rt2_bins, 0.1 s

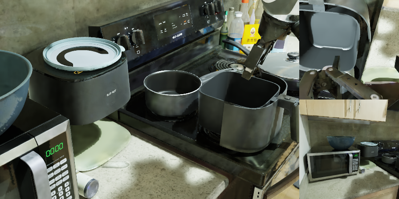R 482 -332 259, 29 -8 -95, 2 100 -8, 87. Camera 242 533 648, 47 -74 -48, -84 -54 0

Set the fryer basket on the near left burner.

0 128 128 128 128 128 128 1
